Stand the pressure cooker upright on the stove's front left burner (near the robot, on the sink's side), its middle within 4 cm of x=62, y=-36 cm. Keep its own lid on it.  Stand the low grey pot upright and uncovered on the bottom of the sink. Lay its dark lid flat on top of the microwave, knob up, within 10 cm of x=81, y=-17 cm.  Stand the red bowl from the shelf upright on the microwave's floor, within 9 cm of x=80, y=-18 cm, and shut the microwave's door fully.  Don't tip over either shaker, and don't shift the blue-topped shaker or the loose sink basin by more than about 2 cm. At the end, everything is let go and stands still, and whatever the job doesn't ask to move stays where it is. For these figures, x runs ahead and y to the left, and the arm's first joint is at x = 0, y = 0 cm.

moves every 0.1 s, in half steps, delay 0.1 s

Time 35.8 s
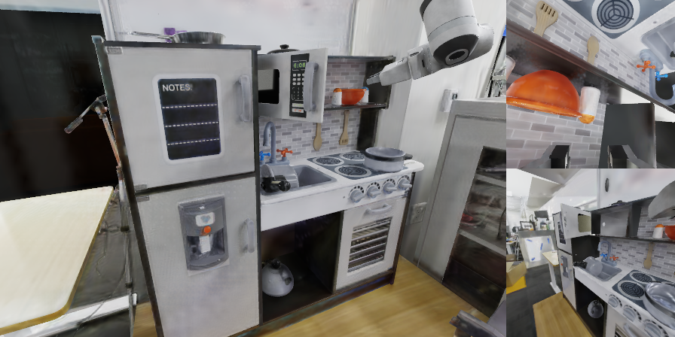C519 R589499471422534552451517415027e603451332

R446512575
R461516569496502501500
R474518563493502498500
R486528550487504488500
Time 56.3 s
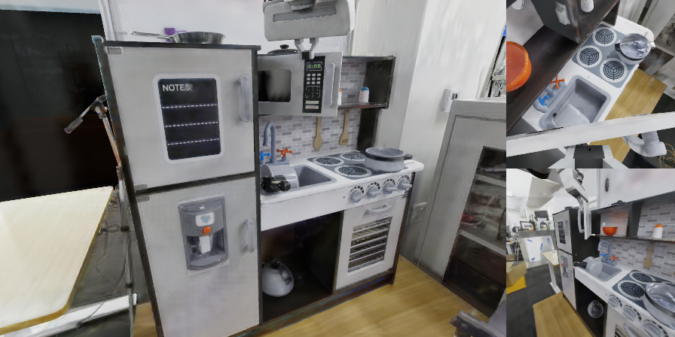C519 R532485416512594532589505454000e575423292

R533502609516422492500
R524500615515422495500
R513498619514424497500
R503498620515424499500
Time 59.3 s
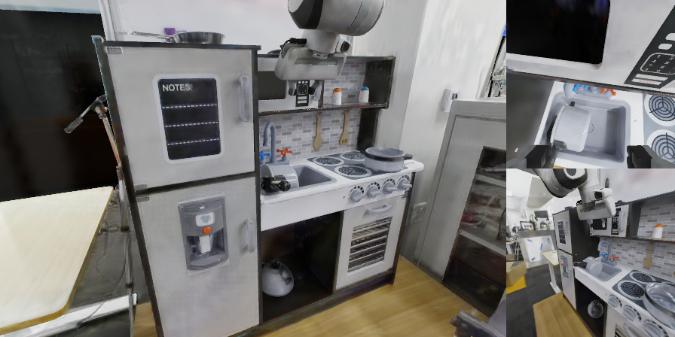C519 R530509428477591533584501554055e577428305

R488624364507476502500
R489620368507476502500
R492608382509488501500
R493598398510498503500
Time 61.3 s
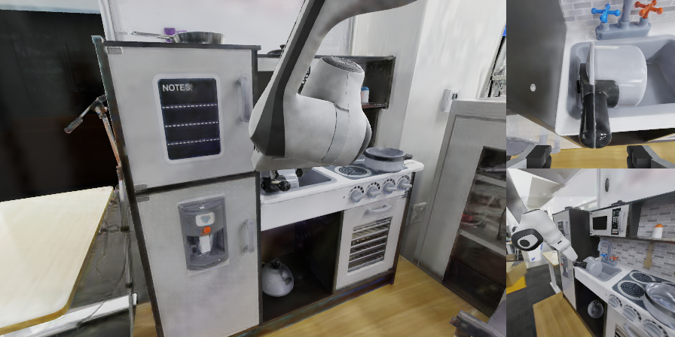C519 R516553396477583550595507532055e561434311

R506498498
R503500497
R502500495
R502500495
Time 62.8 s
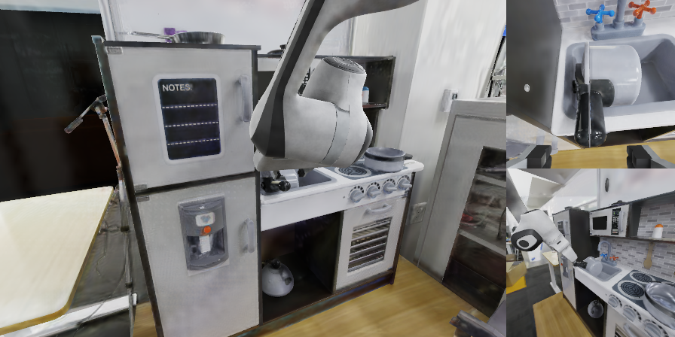C519 R517553396478583551595507530050e561435312

R479566548497494497500
R481560549499494496500
R485552546501494496500
R488536538501494497500
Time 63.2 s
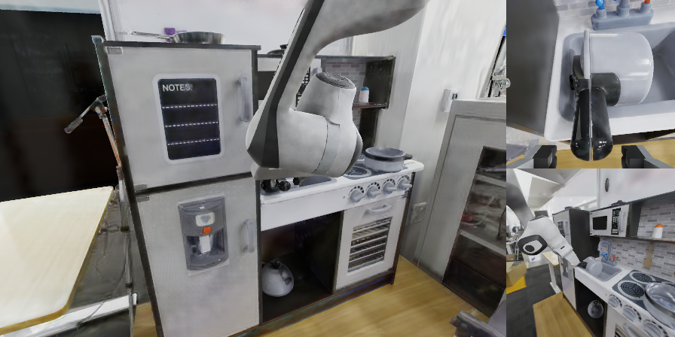C519 R516560399478584549595507529047e559439317

R489522529503494497500
R491512522503492497500
R494506519503492497500
R495506517503492497500
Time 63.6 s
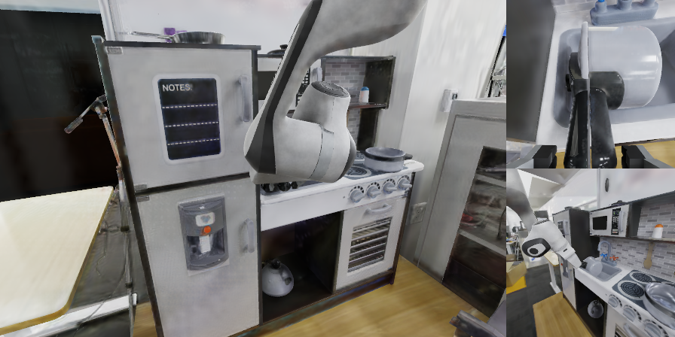C519 R515563401479585549595507529047e557441320

R495506517503494497500
R497508516503494497500
R498508511
R498508507
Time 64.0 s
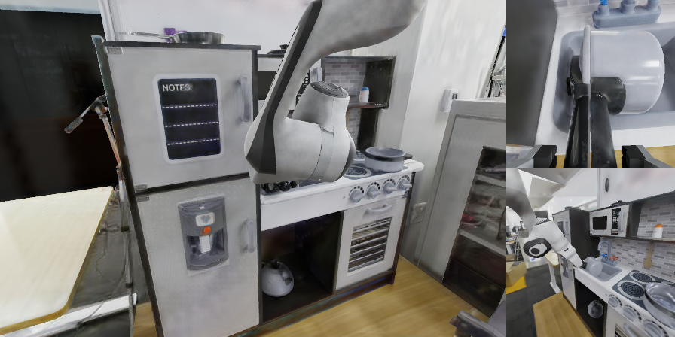C519 R515563402478584549595506531047e557442320

R499504503
hold
hold
R499496498
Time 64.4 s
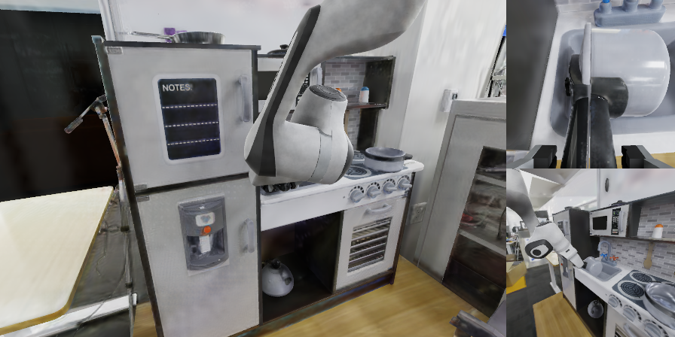C519 R514564403478584549594505533047e557443321

R499496498
R499496498
R499496498
R501496497
R501496497
R501496497
R501496497
R501496497
R501496497
R501496497
R501496497
R501496497
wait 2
R503500497
R503502497
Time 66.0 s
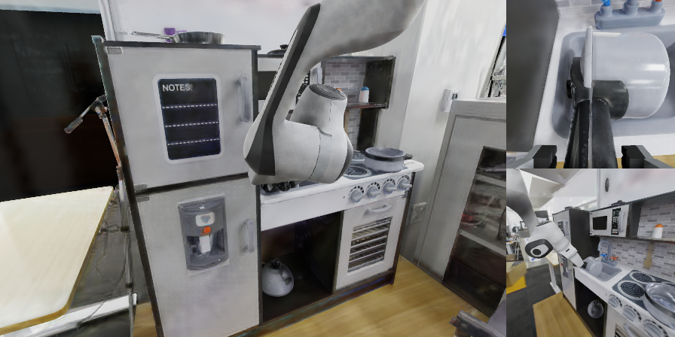C519 R514564403478584550594505533047e557443321

R502502495
R502502495498502501460
R501500497498502501460
R499500498498502501466
R499500498498502501468
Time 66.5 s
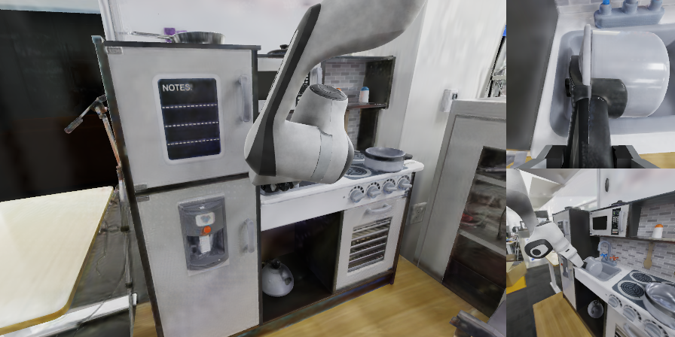C519 R514564403478584550594505533032e557443321

R499500498498502501468
R499500498498502501468
R500490500
R500480500
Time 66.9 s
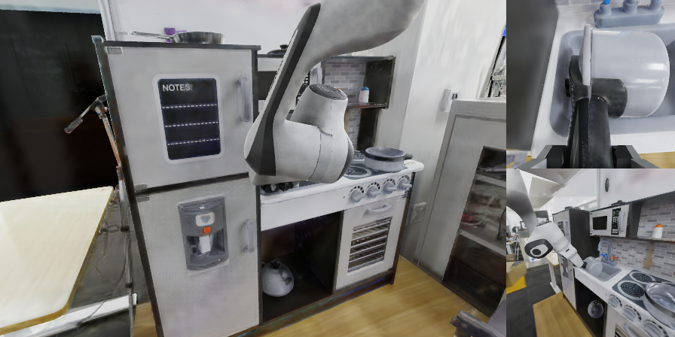C519 R514564403478584549594505532032e557442321

R503456501496500499490
R504432501
R515408499491500499490
R521394494489500500490
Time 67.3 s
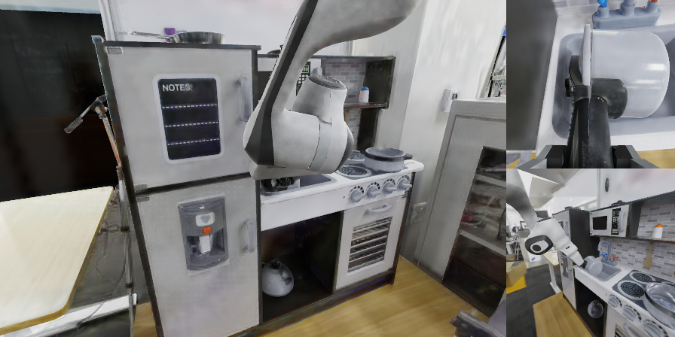C519 R515560403479586547595506531032e557439316

R538382488482502504490
R547376483479504507490
R571388491476508523490
R588400503476510534490
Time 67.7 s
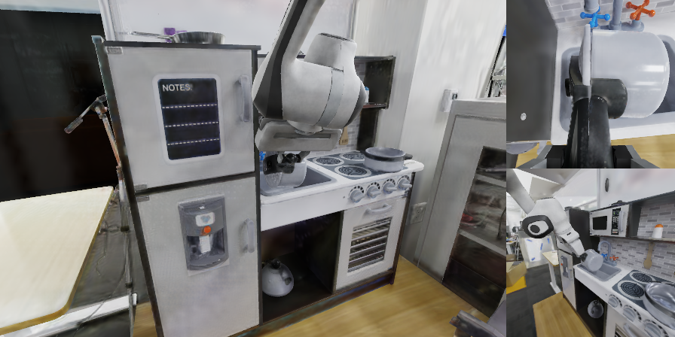C519 R521542402477590536595514527032e562429302

R607426521480510550490
R618444539485510559490
R623456554487512564490
R621462565488514566490
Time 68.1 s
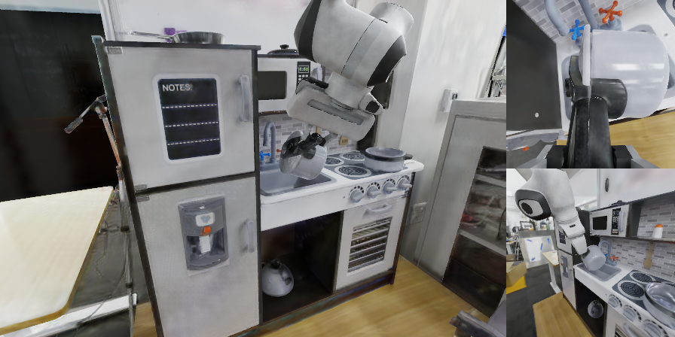C519 R535533402456586527590541516032e573424296

R619468572491514569490
R621476576493514568490
R619500578497514569490
R619524583499514568490
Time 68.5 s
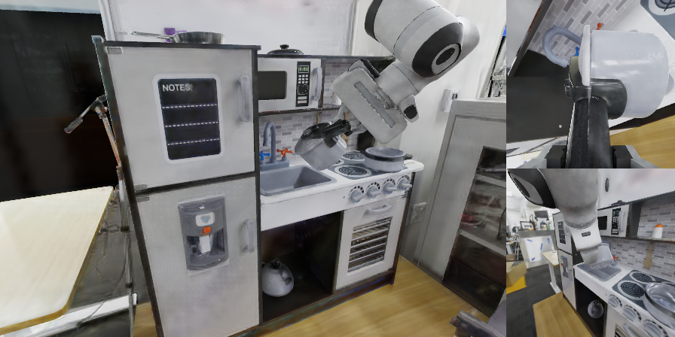C519 R553526407428564526567574503032e581425299

R616552586503512569490
R615572589505512568490
R612582587507512568490
R611588586508510565490
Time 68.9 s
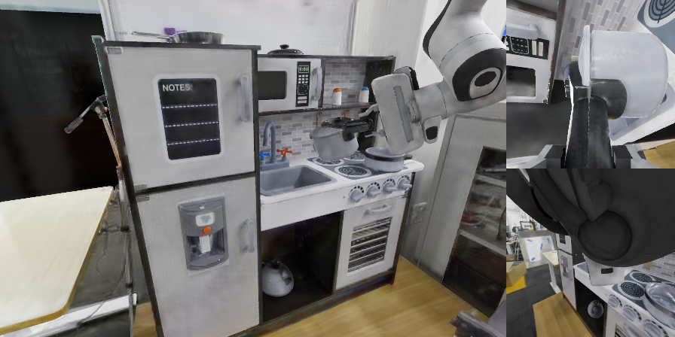C519 R569527414411532532533594497032e586432312

R595586576509508554490
R577584568509506543490
R552582558507504525490
R535580549507500513490
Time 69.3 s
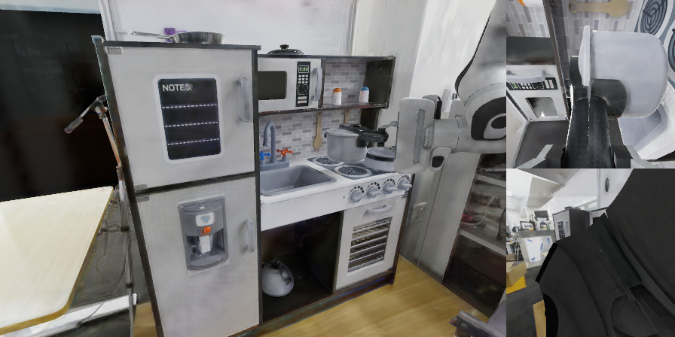C519 R583537422407505538504600497032e594446329

R520570539508500504490
R516562533509500501490
R513554525509500501490
R514550521509500501490
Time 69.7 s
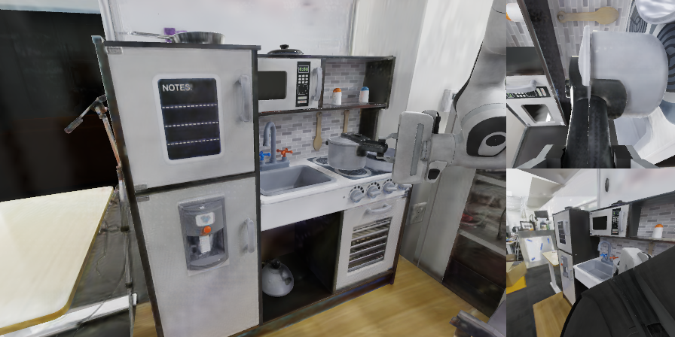C519 R585545425407502537501600497032e597454336

R515540518509500501490
R514532516507502502490
R514526514507502502490
R514524514507502502490
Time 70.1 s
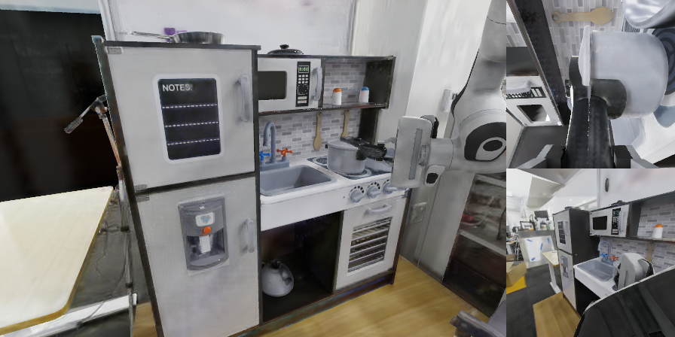C519 R586547426407502537501600497032e598456337

R513522512507502502490
R513522512507502502490
R510522511507502502490
R508518510
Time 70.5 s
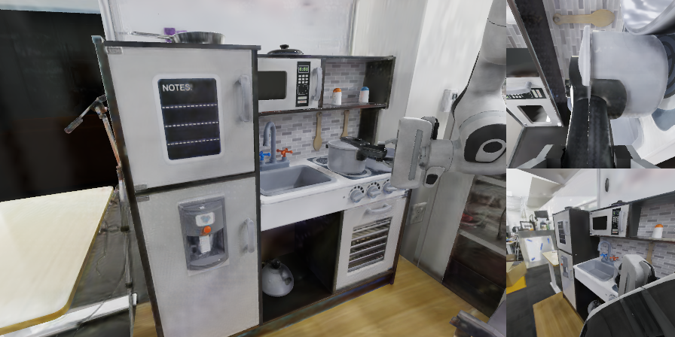C519 R586548427407501538500600499032e599457338

R504512505
R501504502
hold
hold
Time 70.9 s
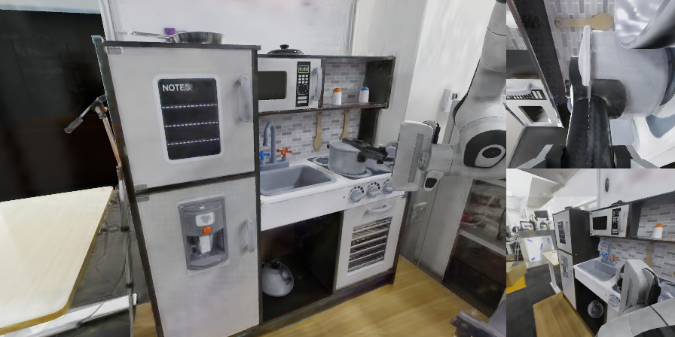C519 R588550428407498538499600501032e600460339

hold
hold
hold
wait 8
R499502496
